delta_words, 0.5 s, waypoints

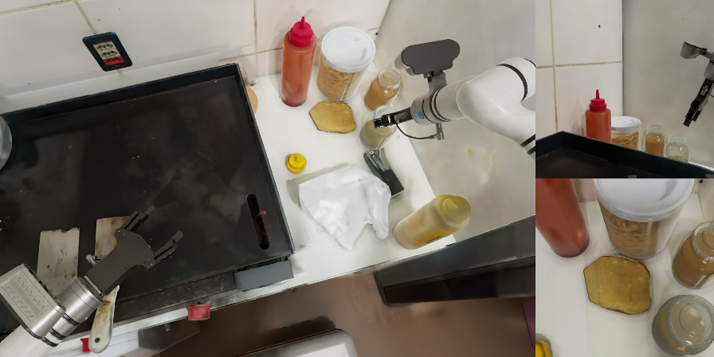R 278 685 395, -9 92 37, 98 0 22, 57. L -178 593 137, 65 15 74, 75 0 -66, 61. Camera 893, 0 94 35, 100 0 0

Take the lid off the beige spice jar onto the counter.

R right 30 up 18 away 17 tipnear 2 cw 7 open 1 L right 0 open 1
